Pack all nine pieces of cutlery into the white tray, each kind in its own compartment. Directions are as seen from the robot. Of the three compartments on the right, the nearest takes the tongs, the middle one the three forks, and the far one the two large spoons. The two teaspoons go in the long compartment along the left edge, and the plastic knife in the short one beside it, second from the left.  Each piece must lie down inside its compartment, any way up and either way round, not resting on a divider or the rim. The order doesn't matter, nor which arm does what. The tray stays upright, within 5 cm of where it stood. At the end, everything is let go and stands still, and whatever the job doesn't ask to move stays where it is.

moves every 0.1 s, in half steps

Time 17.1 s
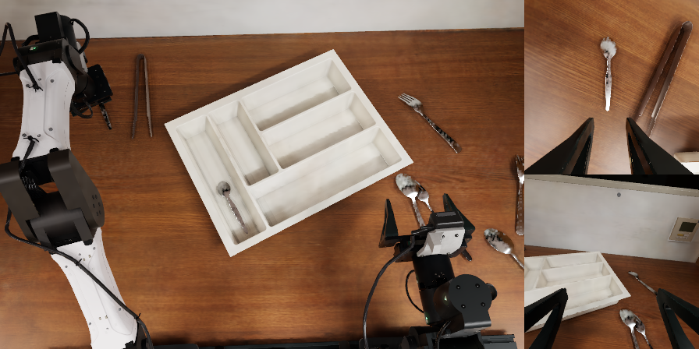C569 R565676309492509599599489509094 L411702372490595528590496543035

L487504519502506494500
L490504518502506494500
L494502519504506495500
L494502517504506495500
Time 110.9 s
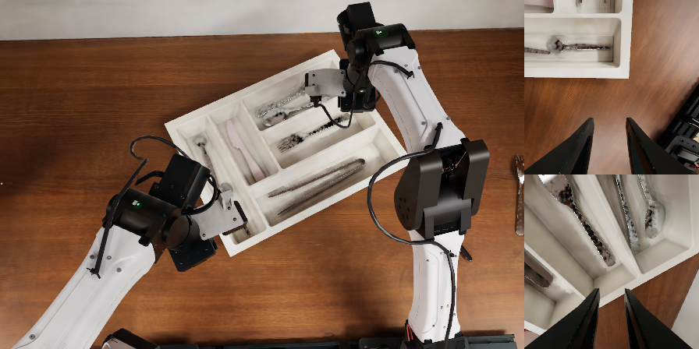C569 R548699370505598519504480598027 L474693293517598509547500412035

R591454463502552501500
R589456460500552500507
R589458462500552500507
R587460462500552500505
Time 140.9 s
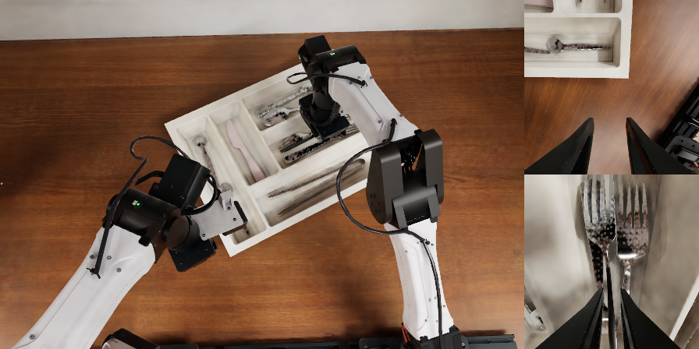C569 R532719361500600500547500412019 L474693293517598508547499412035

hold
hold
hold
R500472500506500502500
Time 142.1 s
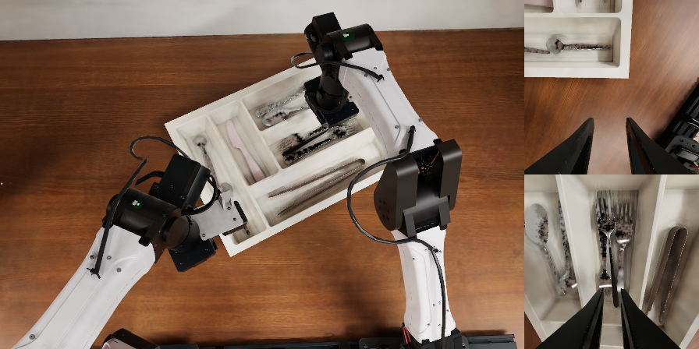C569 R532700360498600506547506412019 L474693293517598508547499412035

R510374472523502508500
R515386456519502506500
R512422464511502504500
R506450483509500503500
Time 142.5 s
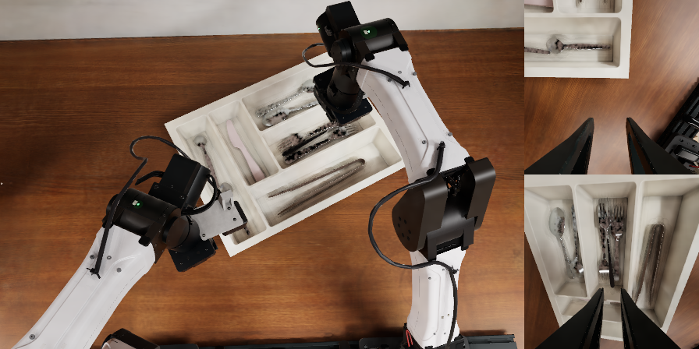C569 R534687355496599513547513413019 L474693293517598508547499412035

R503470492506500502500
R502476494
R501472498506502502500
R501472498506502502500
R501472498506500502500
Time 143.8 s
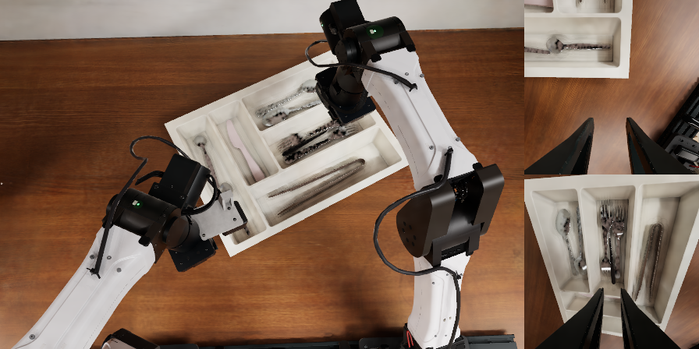C569 R534683355495599515547516413019 L474693293517598508547499412035

hold
hold
hold
hold
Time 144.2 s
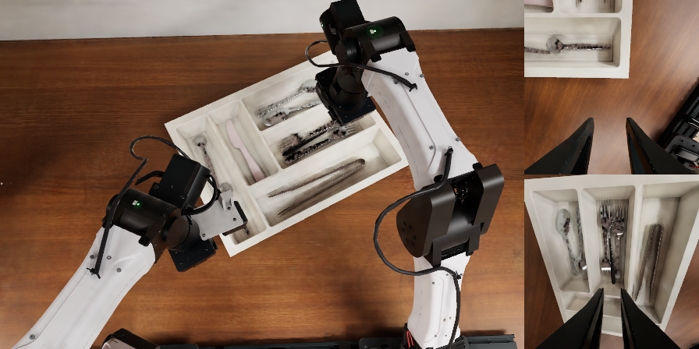C569 R534683355495599515547516413019 L474693293517598508547499412035

hold
hold
hold
hold
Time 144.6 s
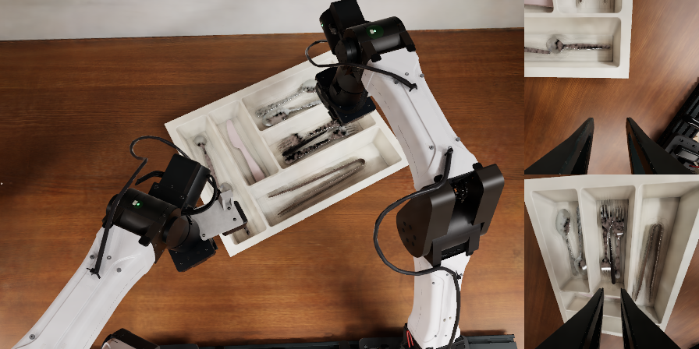C569 R534683355495599515547516413019 L474693293517598508547499412035

done
